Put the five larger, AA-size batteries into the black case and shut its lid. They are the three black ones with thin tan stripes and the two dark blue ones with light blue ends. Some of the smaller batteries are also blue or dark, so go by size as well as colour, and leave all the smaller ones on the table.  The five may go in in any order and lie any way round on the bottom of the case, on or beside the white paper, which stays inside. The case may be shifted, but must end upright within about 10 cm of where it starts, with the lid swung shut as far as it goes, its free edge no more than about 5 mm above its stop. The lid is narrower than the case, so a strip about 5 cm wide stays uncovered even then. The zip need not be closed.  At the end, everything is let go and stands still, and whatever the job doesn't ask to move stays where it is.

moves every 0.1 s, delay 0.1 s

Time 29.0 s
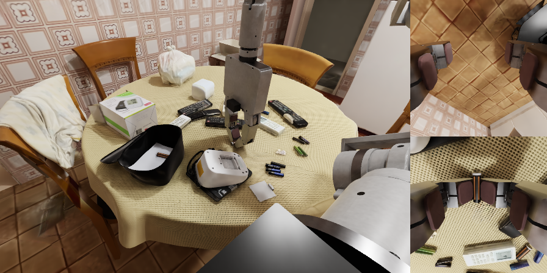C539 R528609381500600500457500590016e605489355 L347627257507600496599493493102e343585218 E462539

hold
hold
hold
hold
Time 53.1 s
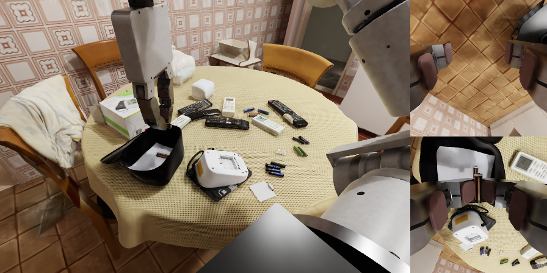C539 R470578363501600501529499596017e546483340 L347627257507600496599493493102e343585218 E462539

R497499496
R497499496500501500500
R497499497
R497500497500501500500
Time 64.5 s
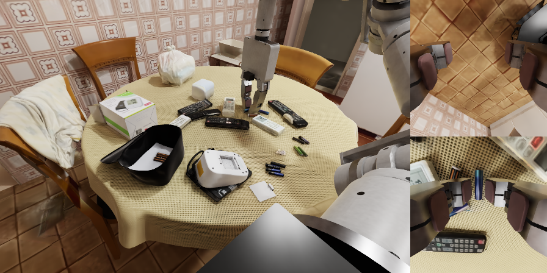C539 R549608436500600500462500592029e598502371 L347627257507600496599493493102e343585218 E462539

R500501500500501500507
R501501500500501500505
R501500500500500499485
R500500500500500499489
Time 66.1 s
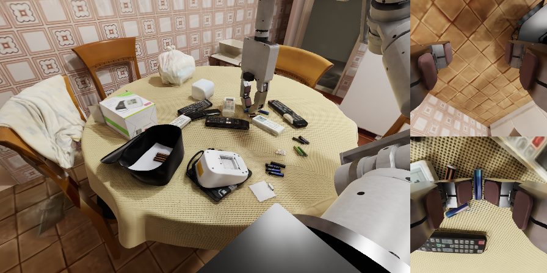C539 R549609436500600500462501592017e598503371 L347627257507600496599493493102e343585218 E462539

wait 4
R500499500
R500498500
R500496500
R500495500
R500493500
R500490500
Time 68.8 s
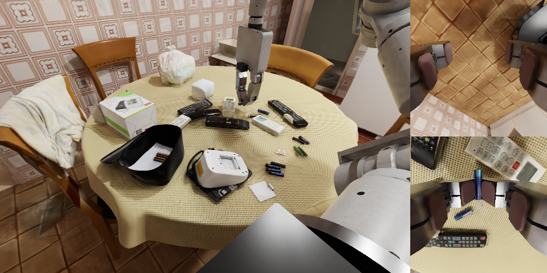C539 R541598433500600500467500595017e591499369 L347627257507600496599493493102e343585218 E462539

R486496495
R487496495501502501500
R489496496
R490496496500502500500
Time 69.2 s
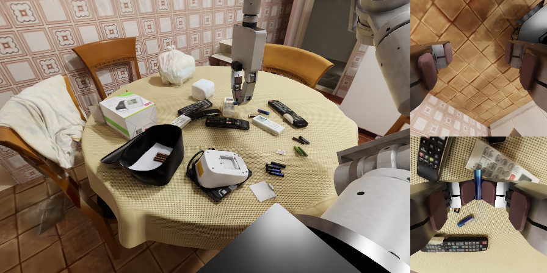C539 R536597431500600501471499596017e588498369 L347627257507600496599493493102e343585218 E462539

R488496495
R487496494500502500500
R487496494500503501500
R487496494500503501500
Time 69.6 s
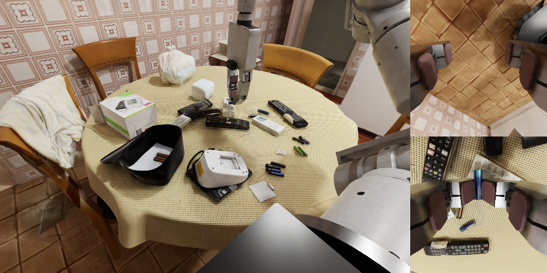C539 R531595429499600501474499597017e585497368 L347627257507600496599493493102e343585218 E462539

R487496494
R487496494501502500500
R493498497
R493497495
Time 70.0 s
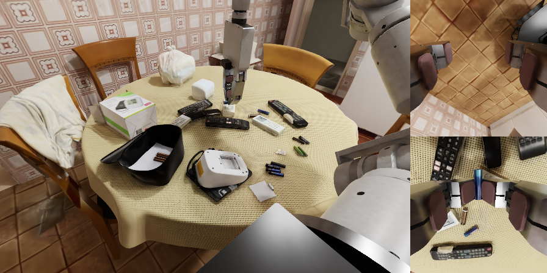C539 R526594426499600501477498597017e583496367 L347627257507600496599493493102e343585218 E462539

R490497494500502500500
R488497493500503500500
R488496493
R488496493500502501500
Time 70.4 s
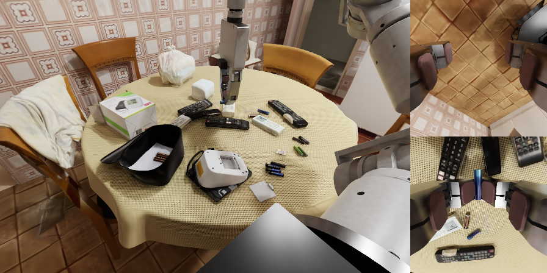C539 R522593424499600502480498598017e581495366 L347627257507600496599493493102e343585218 E462539

R488497493
R488496493500502500500
R492498496
R492498495500501500500
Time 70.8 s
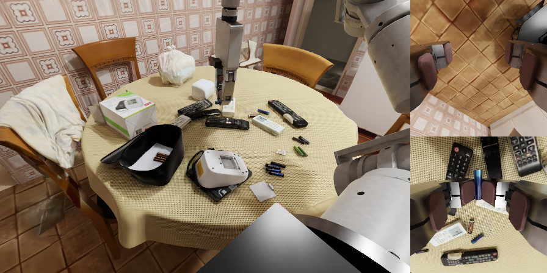C539 R517592422498600502482498598017e579494366 L347627257507600496599493493102e343585218 E462539

R490497493500502501500
R489497492500502501500
R489497492500502500500
R488497492500503500500
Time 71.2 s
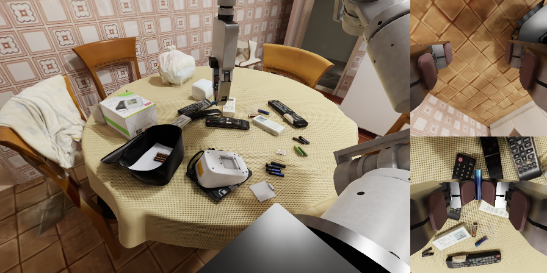C539 R513590419498600502485498599017e577493365 L347627257507600496599493493102e343585218 E462539

R488497492
R489497492500502500500
R493498495
R493498494
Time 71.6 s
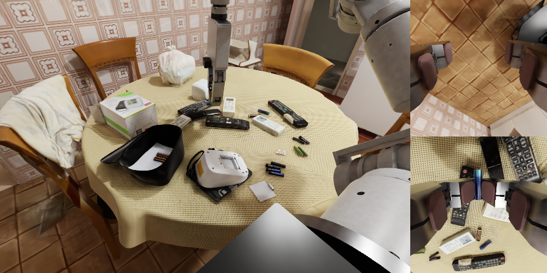C539 R509589416498600502488498599017e574492363 L347627257507600496599493493102e343585218 E462539

R491497492500502500500
R489497491500503500500
R489498491500503500500
R489497491
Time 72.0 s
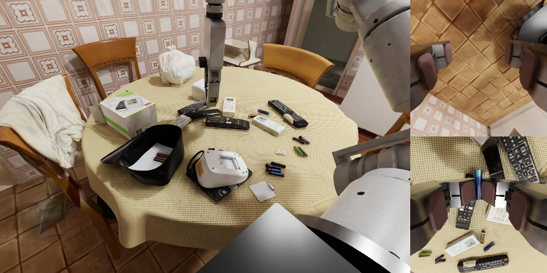C539 R505588413498600502492498600017e572491362 L347627257507600496599493493102e343585218 E462539

R489497491500502501500
R489497491
R494498494
R493499494500502500500
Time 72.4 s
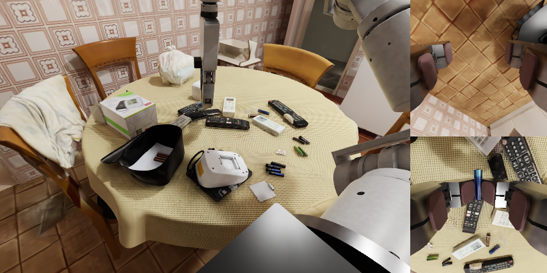C539 R501587409497600502494498600017e570490361 L347627257507600496599493493102e343585218 E462539

R491499491
R490498490500502500500
R490497490500503500500
R490497490
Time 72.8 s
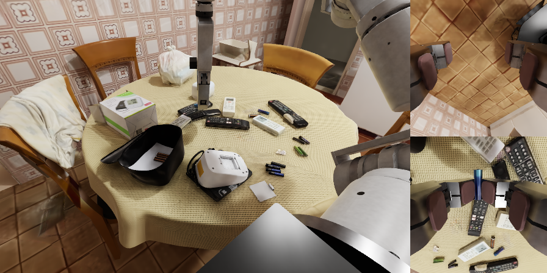C539 R497587406497600502498498600017e568490360 L347627257507600496599493493102e343585218 E462539

R490498490500502500500
R490498490500503500500
R494499494
R494499494
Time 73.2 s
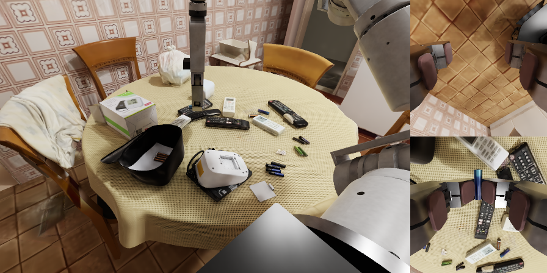C539 R493586402497600502501498600017e565489358 L347627257507600496599493493102e343585218 E462539

R492499491500502500500
R490498489
R490498489500502500500
R490498489500503500500
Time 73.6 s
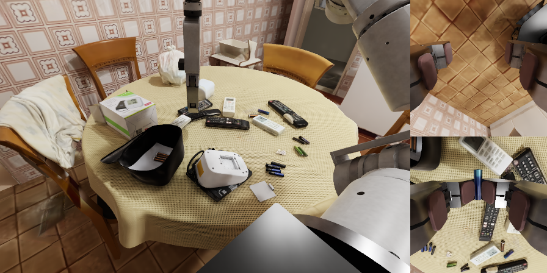C539 R490586398497600502503498600017e563488357 L347627257507600496599493493102e343585218 E462539

R491499489
R491498489500502500500
R495499493
R495499493500502500500
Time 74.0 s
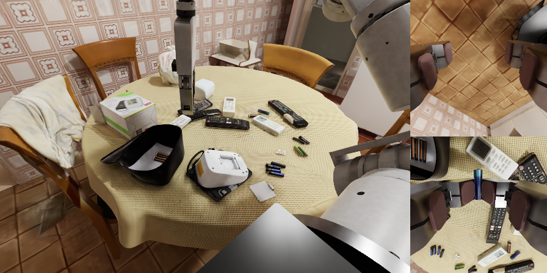C539 R486585394497600502507498600017e561487355 L347627257507600496599493493102e343585218 E462539

R493499491
R491499489500502500500
R491499488499503500500
R491499488
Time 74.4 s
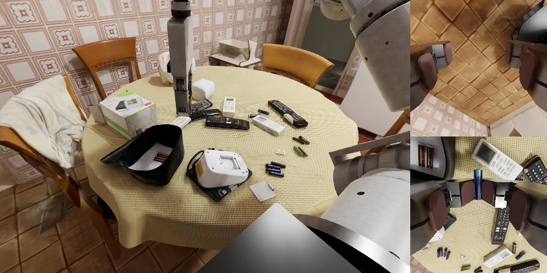C539 R483585390497600502510498599017e559486353 L347627257507600496599493493102e343585218 E462539

R492499488500502500500
R492499488500503500500
R495499493
R495500493
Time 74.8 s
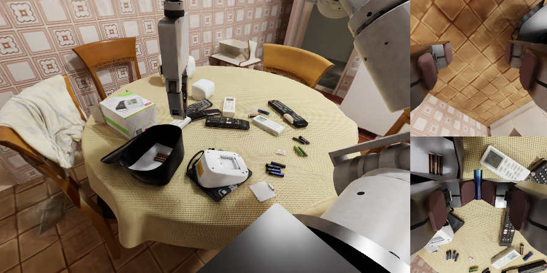C539 R480584386497600502513499599017e557486352 L347627257507600496599493493102e343585218 E462539

R493500489500502499500
R493499487
R492500488500502500500
R493500488500503500500
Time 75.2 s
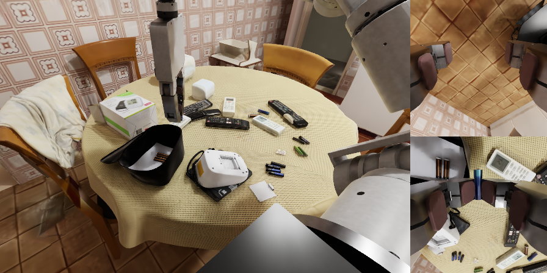C539 R477584381498600502516499599017e555485350 L347627257507600496599493493102e343585218 E462539

R493499487
R492499488500502500500
R493500487499503500500
R494500487
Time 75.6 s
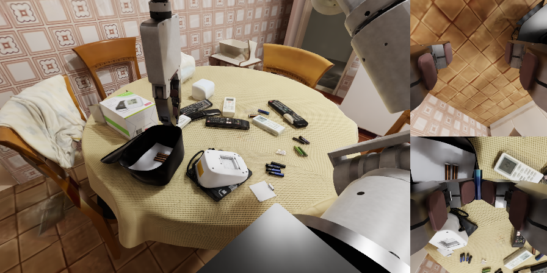C539 R474584376498600501520499598017e553485348 L347627257507600496599493493102e343585218 E462539

R494500487500502499500
R493500487500503499500
R493500487
R494499488500502500500
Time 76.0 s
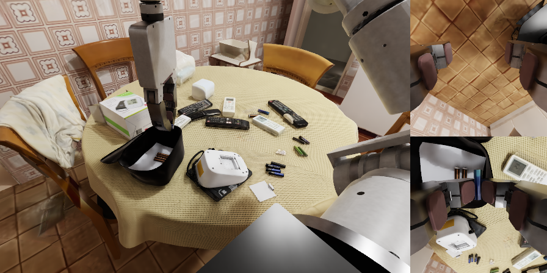C539 R471584371499600501523499597017e550484345 L347627257507600496599493493102e343585218 E462539

R494499487500503500500
R496500492
R496500492500501500500
R496500490500502499500
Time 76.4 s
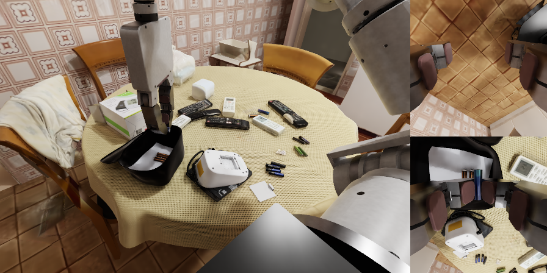C539 R469584366499600501526500597017e549484343 L347627257507600496599493493102e343585218 E462539

R495500489500502499500
R495500489500502500500
R496500490
R497500492499502500500
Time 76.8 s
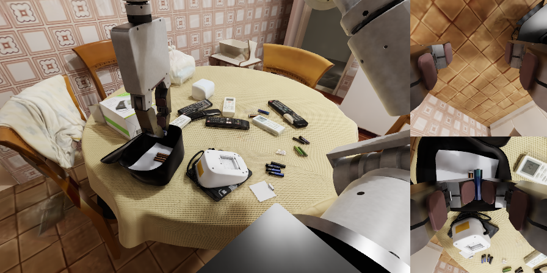C539 R468584362499600501528499596017e547483341 L347627257507600496599493493102e343585218 E462539

R497500493
R497499493
R498499494500501499500
R498500494
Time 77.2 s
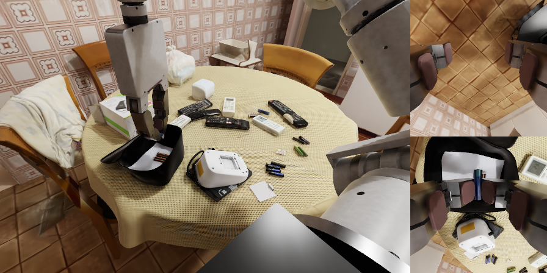C539 R466584359499600500530500595017e546483340 L347627257507600496599493493102e343585218 E462539

R498500495
R499500495500501500500
R499499496
R499499496
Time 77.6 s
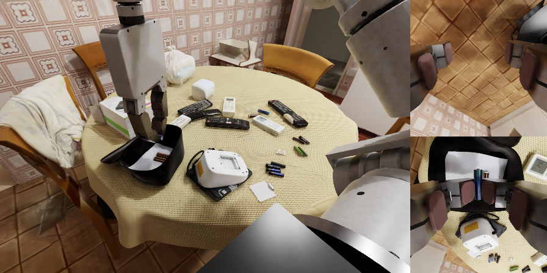C539 R466584357500600500531500595017e545483339 L347627257507600496599493493102e343585218 E462539

R498500497500501500500
R499500497
R499500498
R499499498
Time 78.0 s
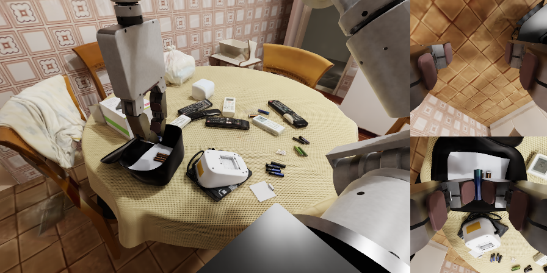C539 R465584356500600500532500595017e544483339 L347627257507600496599493493102e343585218 E462539

R499499497
R499500497500501500500
R500499498
R500499498
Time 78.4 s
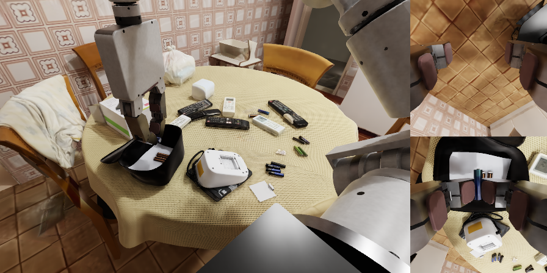C539 R465584355500600500532500595017e544483338 L347627257507600496599493493102e343585218 E462539

R499499498
R499500497
R499500497500501500500
R499498499
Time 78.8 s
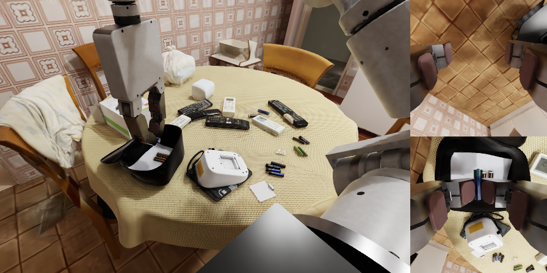C539 R465584354500600500533500594017e544483338 L347627257507600496599493493102e343585218 E462539

R500497499
R500498499
hold
hold
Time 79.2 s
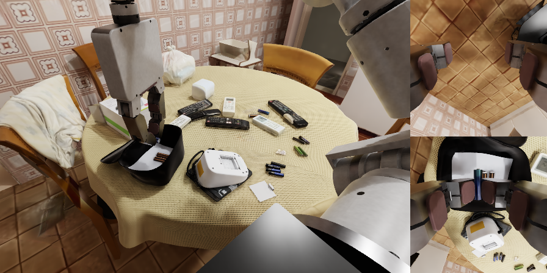C539 R465583354500600500533500594017e544483337 L347627257507600496599493493102e343585218 E462539

hold
R500505500
R500512500
R501514500
R500513500
R500513500
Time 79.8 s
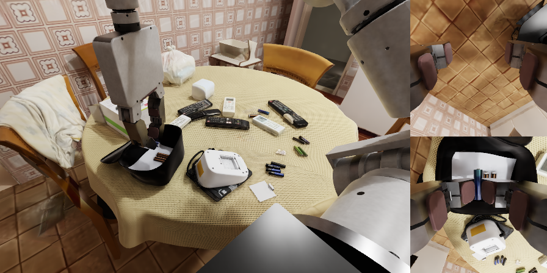C539 R464586353500600500533500594017e545483338 L347627257507600496599493493102e343585218 E462539

R501514500
R501514500
R501514500
R501514500
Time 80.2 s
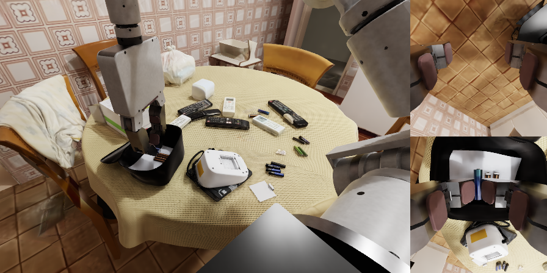C539 R464592353500600500533500594017e545483339 L347627257507600496599493493102e343585218 E462539

R500514500
R500513500
R501513500
R501514500
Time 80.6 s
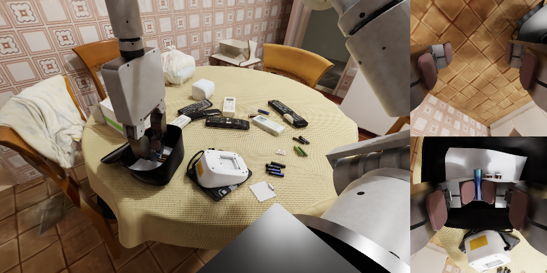C539 R464598353500600500533500594017e545484341 L347627257507600496599493493102e343585218 E462539

R501514500
R501510500
R500506500
R500503500500500500523
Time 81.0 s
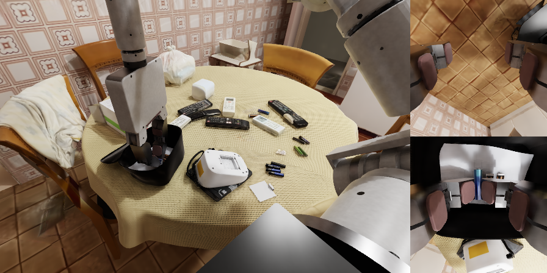C539 R464603353500600500533500594017e545485342 L347627257507600496599493493102e343585218 E462539

R501501500500500500523
R501494500500500500506
R500488501
R499486501
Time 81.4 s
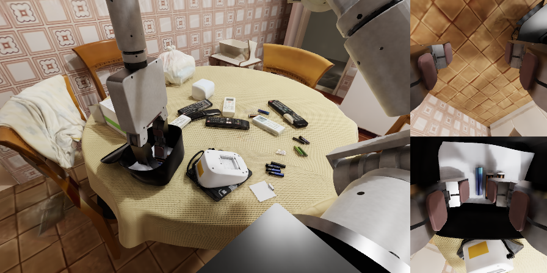C539 R465602353500600500533500594036e545485342 L347627257507600496599493493102e343585218 E462539

R500486501500500500505
R500486501500500500508
R499486501
R500486501500499500509
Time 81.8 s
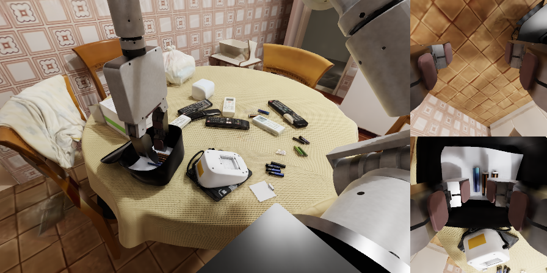C539 R465596354500600500535500594037e545484341 L347627257507600496599493493102e343585218 E462539

R500486501500499500515
R499486501500500500509
R499486500500500500514
R500486500500499500515
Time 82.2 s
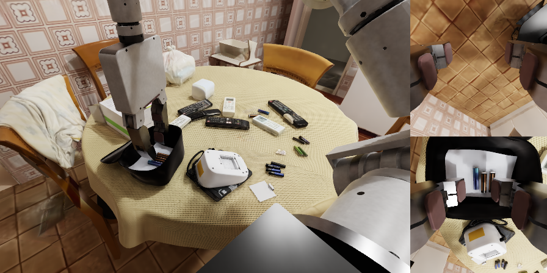C539 R465591355501600500534500594053e545483339 L347627257507600496599493493102e343585218 E462539

R500485501500499500519
R499486501500500500537
R499486500500500500536
R500492500500499500512
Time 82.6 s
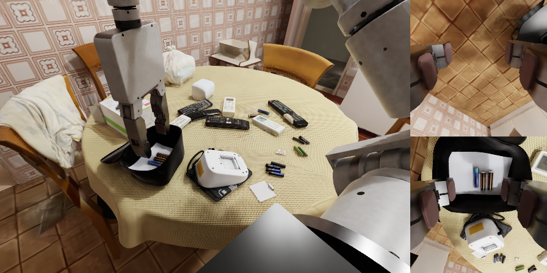C539 R465585355501600500534500594096e544483338 L347627257507600496599493493102e343585218 E462539

R499498500
hold
hold
R503499506e504499501
R509498521501499501500e510498505
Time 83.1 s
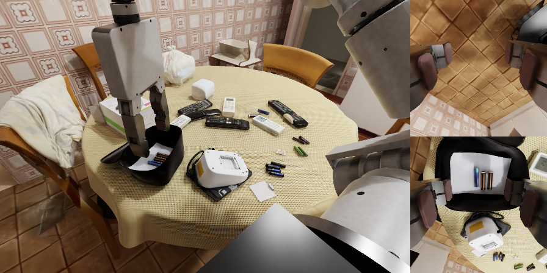C539 R465583355501600500533500594101e544483338 L347627257507600496599493493102e343585218 E462539

R519497540502499501500e518497510
R531496557502498501500e525498515
R544498569502497501500e532498518
R556500576502497501500e538500520
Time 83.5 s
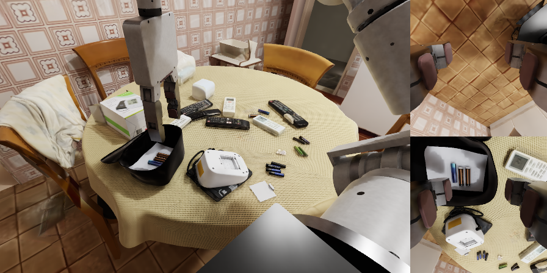C539 R474582373499600502530499596101e551483343 L347627257507600496599493493102e343585218 E462539

R567502578502497500500e541502521
R575506574501497500500e543504521
R581511567500497500500e544506519
R584515558499497499500e543508518
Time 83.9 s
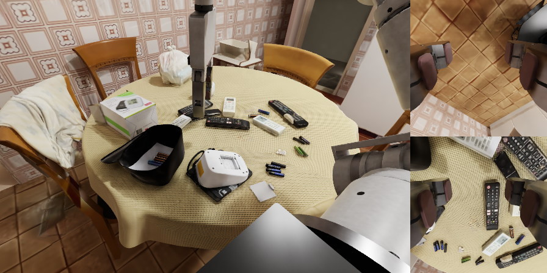C539 R503584404499600504523496597101e568483351 L347627257507600496599493493102e343585218 E462539

R581518546498497499500e540510516
R574520535497497499500e537510513
R564518525498497499500e531509509
R548515516498498500500e524507505
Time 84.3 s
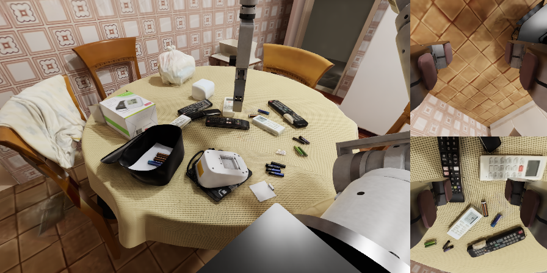C539 R535591423500600501517499598101e584487357 L347627257507600496599493493102e343585218 E462539

R528509508e514505503
R511504503e506502502
R502501501
hold
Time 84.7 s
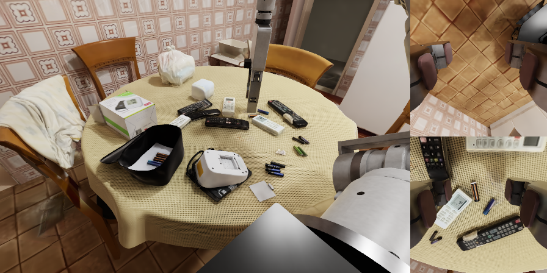C539 R546594426501600500517500599101e590488358 L347627257507600496599493493102e343585218 E462539

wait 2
R504500501500503500500e501500500
R514499504500512500500e506500499
R525499507500523500500e511501498
R533499509500529500500e514501498
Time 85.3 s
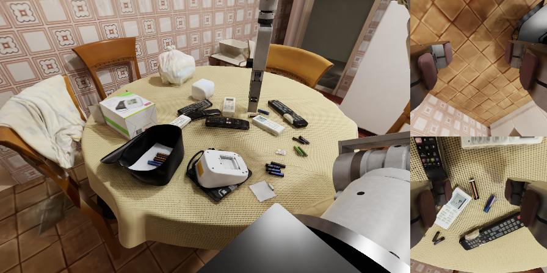C539 R549594427501600500528500596101e592489358 L347627256507600496599493493102e343585218 E462539

R535499509500529500500e515502498
R530500507500525500500e514502498
R519501504500516500500e509501499
R508500502500506500500e503501500
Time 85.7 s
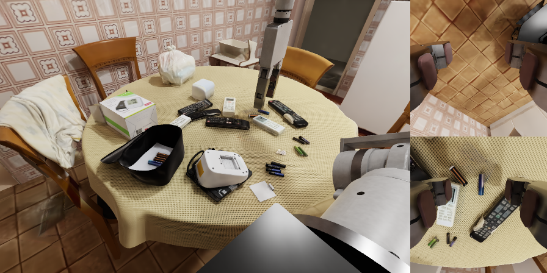C539 R562594430501600500562500578101e597489357 L347627257507600496599493493102e343585218 E462539

hold
hold
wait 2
R500506500500500500460
R499512500500499500460
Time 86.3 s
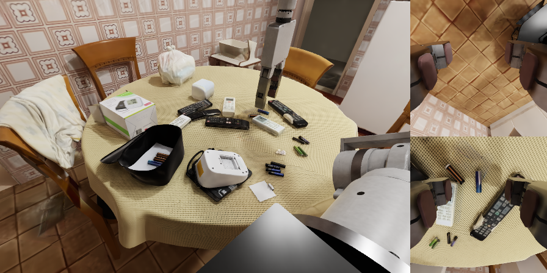C539 R563594431501600500564499577077e598489357 L347627257507600496599493493102e343585218 E462539

R500509500500499500479
R500509500500499500472
R500513500
R500510499500500500509
